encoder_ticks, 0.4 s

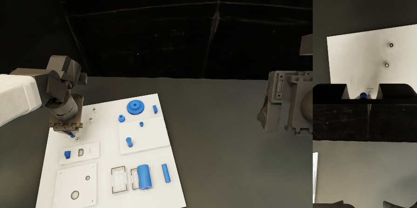R joints 1 72 70 -41 1 1, 336 -250 217, 73 -1 -68, -1 -100 0, 73. L joints -4 110 82 -46 -16 -8, 380 262 54, 28 26 -93, 13 -96 -23, 10. Camera 131 -18 539, 59 5 -80, 3 -100 -3
2054,2868,2849,1581,2059,2054,73,2000,3303,2982,1523,1865,1962,10

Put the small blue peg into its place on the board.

2054,2868,2849,1581,2059,2054,73,1998,3296,2984,1517,1890,1964,0
